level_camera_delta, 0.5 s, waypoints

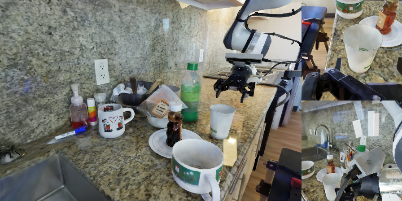R 301 216 625, -55 48 -68, -78 1 63, 88. Camera 338, 0 33 94, 100 1 0

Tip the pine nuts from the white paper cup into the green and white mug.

R500501499500498499499
